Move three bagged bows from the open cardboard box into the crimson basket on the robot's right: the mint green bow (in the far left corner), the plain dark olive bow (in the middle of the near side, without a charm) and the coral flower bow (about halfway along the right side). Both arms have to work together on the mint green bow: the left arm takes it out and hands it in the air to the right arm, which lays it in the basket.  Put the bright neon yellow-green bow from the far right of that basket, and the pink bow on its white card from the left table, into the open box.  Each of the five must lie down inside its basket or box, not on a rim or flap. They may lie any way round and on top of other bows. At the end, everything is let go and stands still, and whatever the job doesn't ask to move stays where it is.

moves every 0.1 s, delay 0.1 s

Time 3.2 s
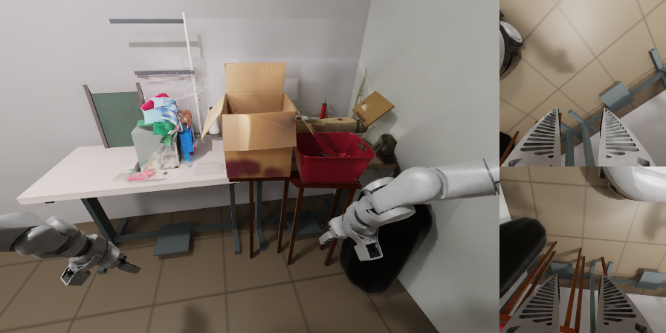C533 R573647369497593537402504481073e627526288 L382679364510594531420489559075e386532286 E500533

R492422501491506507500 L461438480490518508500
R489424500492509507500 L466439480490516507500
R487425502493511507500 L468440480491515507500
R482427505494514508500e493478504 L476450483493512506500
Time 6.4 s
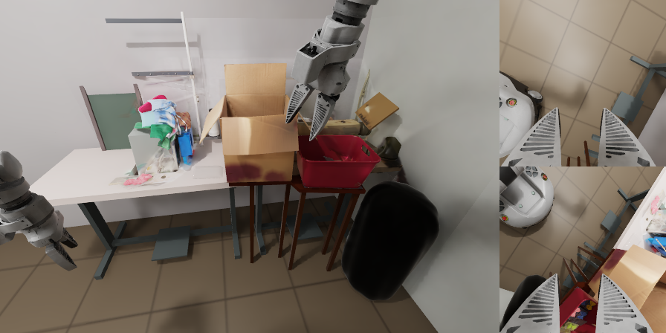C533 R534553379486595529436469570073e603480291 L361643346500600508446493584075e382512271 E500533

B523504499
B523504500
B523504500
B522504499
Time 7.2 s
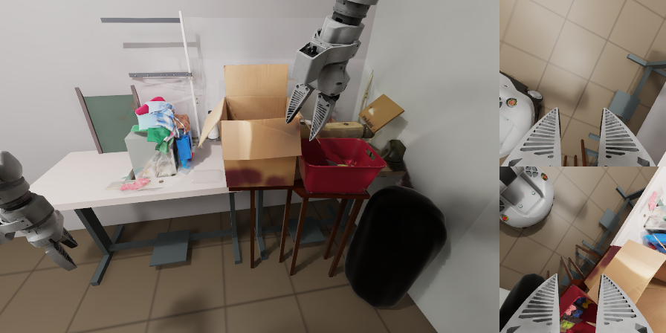C533 R534555374486595529436469570073e603481287 L361645340500600508445493583075e382513265 E500533

B522504499
B522504499
B522504500
B522503500
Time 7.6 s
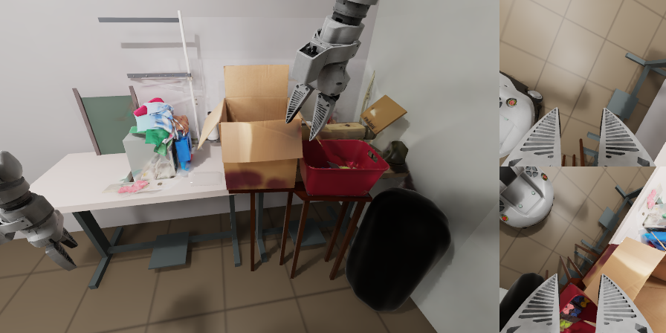C533 R535554379486595529436469570073e604481292 L362645345500600508445493584075e383513271 E500533

B523503499
B523503500
B523504500
B523504499
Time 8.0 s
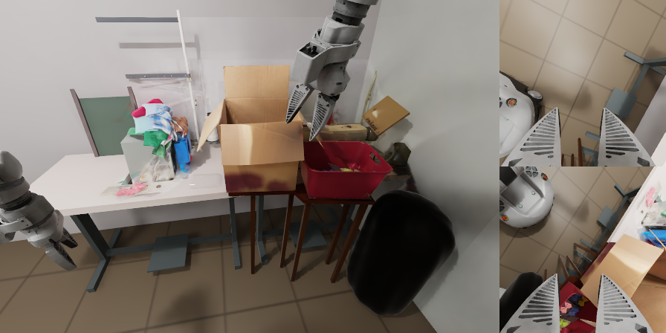C532 R535552377486595529436469570073e603479289 L361643344500600508446493584075e382511269 E500533

B522504499
B522504499
B522504500
B522503500
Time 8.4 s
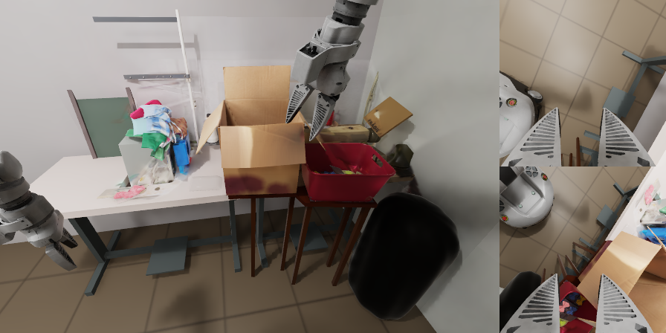C533 R532555381486595529436469570073e602482294 L359646347500600508445493583075e381514272 E500533

B522503500
B522503499
B522504499
B522504500
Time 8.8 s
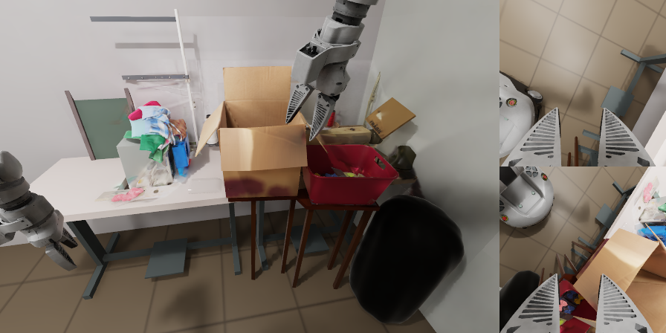C534 R534557377487595529436469571073e602483289 L361647344500600508446493584075e382515270 E500533

B522504500
B523504499
B523503499
B523503500
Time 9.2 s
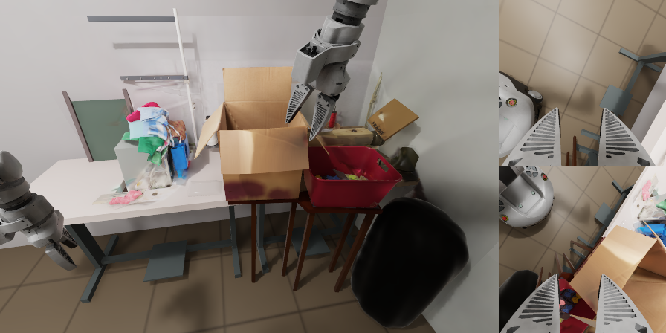C533 R535557379486595529436469570073e603483291 L361647345500600508446493584075e383515271 E500533

B522503500
B522504500
B522504499
B522504499
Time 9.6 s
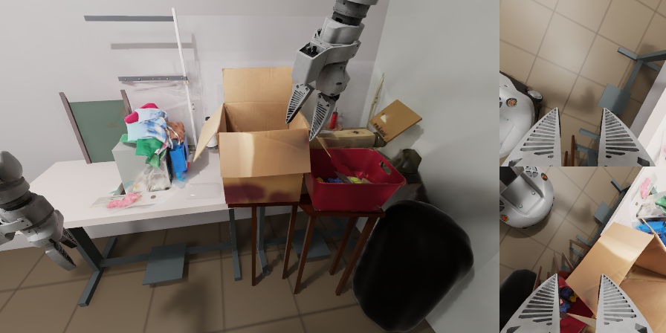C532 R533550383486595529436469570073e602477296 L360641348500600508445493583075e382509274 E500533

B522504499
B522504500
B522503499
B522503499
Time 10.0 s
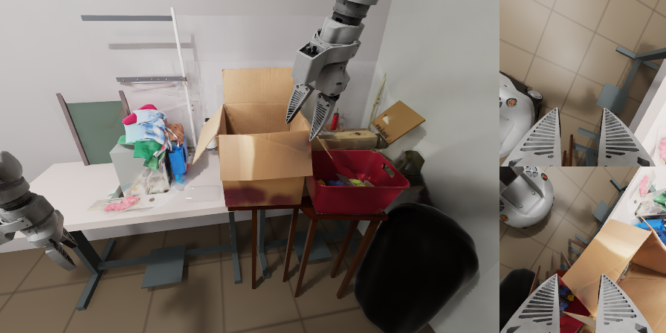C533 R533555376486595529436469570073e602482289 L360646342500600508445493583075e382514267 E500533

B523503500
B523504500
B523504499
B523504499
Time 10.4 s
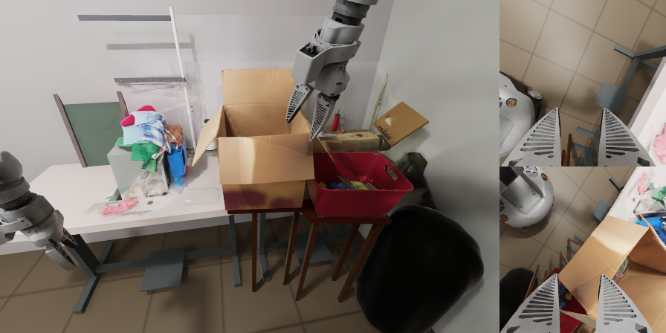C533 R532555379486595529436469570073e601481291 L359645346500600508446493584075e380513271 E500533

B522504500
B522504500
B522503499
B522503499
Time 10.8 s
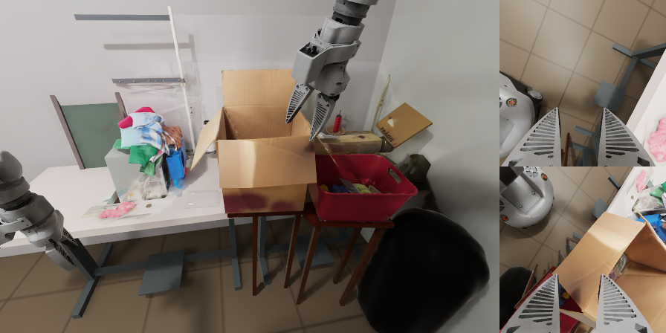C533 R531556380486595529436469570073e600482292 L358646346500600508446493584075e380514272 E500533

B522503499
B522504500
B522504500
B522504499
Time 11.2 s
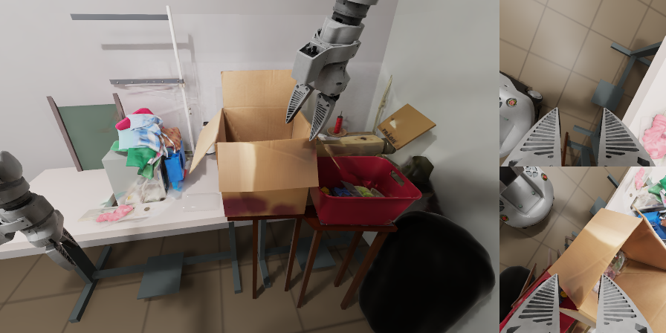C533 R531555377486595529435469569073e601482291 L358646341500600508445493583075e381514267 E500533

B522504499
B523503500
B523503500
B523503499
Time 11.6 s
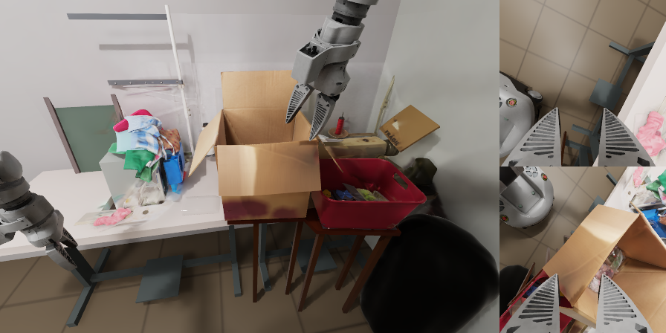C534 R534557378486595529435469570073e603484291 L361648343500600508445493583075e383516268 E500533

B523504499
B522504499
B522504500
B522504500
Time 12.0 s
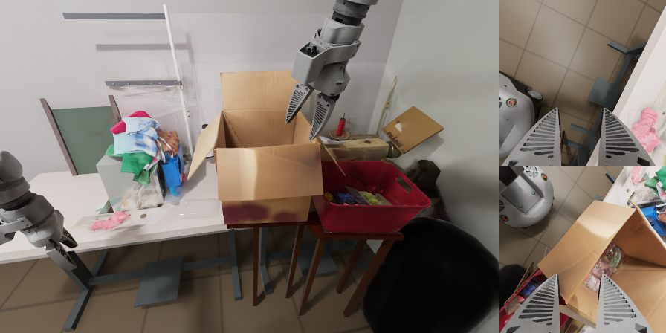C533 R534554377486595529436469570073e603480290 L361644343500600508445493583075e383512269 E500533

B522504499
B522503499
B522503500
B522503500
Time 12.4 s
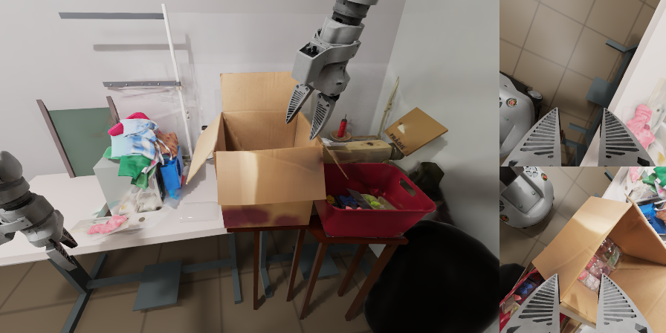C533 R535554379486595529436469571073e603481291 L361645346500600508446493584075e382513272 E500533

B522504499
B522504499
B523504500
B523504500
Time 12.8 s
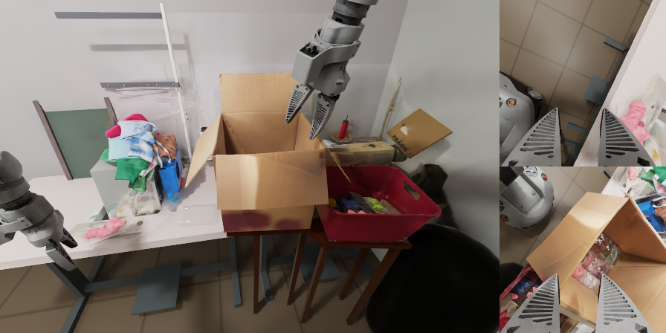C533 R532553379486595529436469570073e601480292 L359644345500600508445493584075e381512271 E500533

B523504500
B522503499
B522503499
B522503499
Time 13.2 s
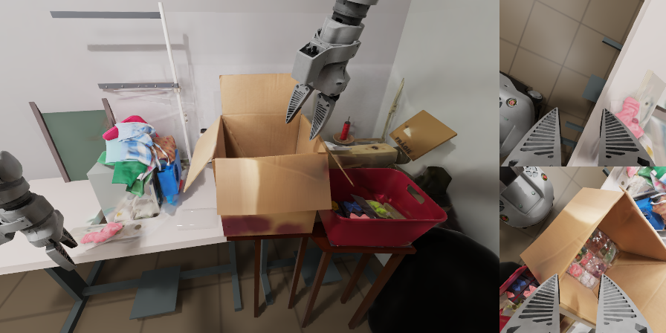C533 R530554378486595529435469570073e599480291 L357644343500600508445493583075e379512269 E500533

B522504500
B522504500
B522504499
B522504499
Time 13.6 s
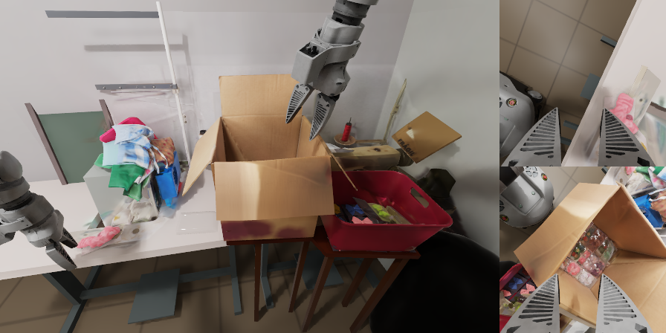C533 R530555379487595529436469571073e599482291 L357646346500600508446493584075e378514272 E500533

B522504500
B523503500
B523503500
B523503500
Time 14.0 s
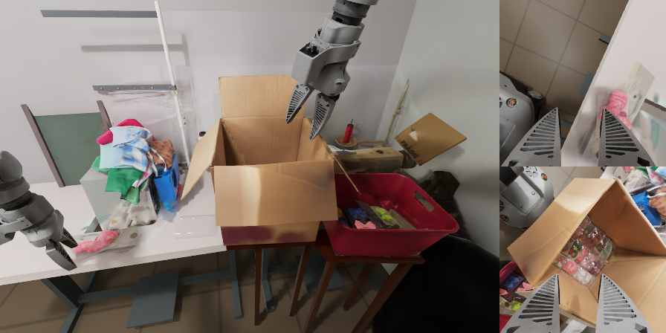C533 R534554379486595529436469570073e602480292 L360644346500600508446493584075e381512271 E500533

B522504499
B522504499
B522504499
B522504500
